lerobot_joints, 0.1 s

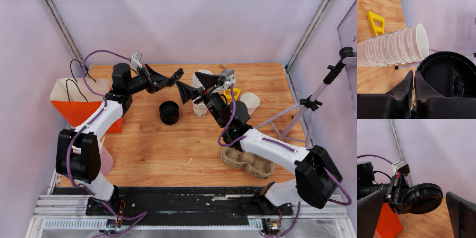R joints 43 80 51 54 6 12, 341 -4 374, 73 55 41, 66 -71 -23, 86. L joints -13 93 68 15 40 -61, 419 73 277, 59 -80 -14, -22 -33 92, 3. Camera -166 22 945, 52 2 -85, 0 -100 -2
{"right_j1.pos": 42.8, "right_j2.pos": 80.5, "right_j3.pos": 50.5, "right_j4.pos": 54.3, "right_j5.pos": 5.5, "right_j6.pos": 12.5, "right_grip.pos": 100, "left_j1.pos": -12.6, "left_j2.pos": 93.0, "left_j3.pos": 67.8, "left_j4.pos": 14.8, "left_j5.pos": 40.4, "left_j6.pos": -61.0, "left_grip.pos": 3}

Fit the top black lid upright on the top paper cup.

{"right_j1.pos": 43.5, "right_j2.pos": 82.4, "right_j3.pos": 48.4, "right_j4.pos": 58.1, "right_j5.pos": 3.9, "right_j6.pos": 12.1, "right_grip.pos": 100, "left_j1.pos": -11.2, "left_j2.pos": 93.8, "left_j3.pos": 72.6, "left_j4.pos": 10.6, "left_j5.pos": 48.9, "left_j6.pos": -72.7, "left_grip.pos": 0}
